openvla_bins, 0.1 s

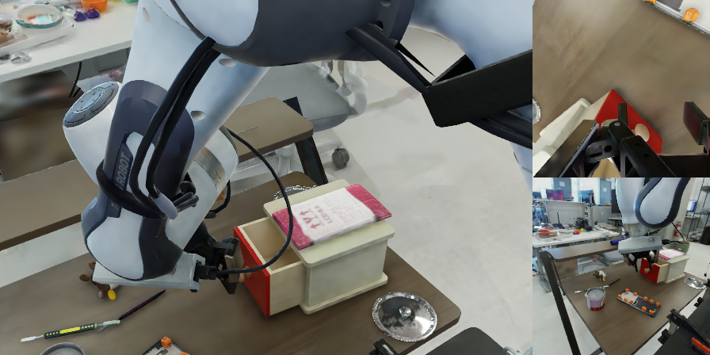R -76 152 849, 31 67 68, -92 4 38, 56. Camera 732, 0 -80 -60

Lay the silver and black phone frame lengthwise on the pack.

126 131 125 123 116 122 255
